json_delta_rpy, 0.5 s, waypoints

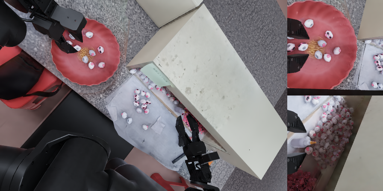R 318 -139 82, 62 58 -53, 68 -73 0, 46. L 234 410 73, 11 -48 -87, -97 -23 0, 34. Camera 132 344 767, 18 -34 -92, 62 -69 38

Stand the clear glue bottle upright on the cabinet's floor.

{"right": {"position": {"x": -6.6, "y": -5.8, "z": 5.7}, "rotation": {"roll": -0.2, "pitch": 0.0, "yaw": 0.2}}, "left": {"position": {"x": -0.1, "y": -0.1, "z": -0.1}, "rotation": {"roll": 0.1, "pitch": 0.0, "yaw": 0.0}}}
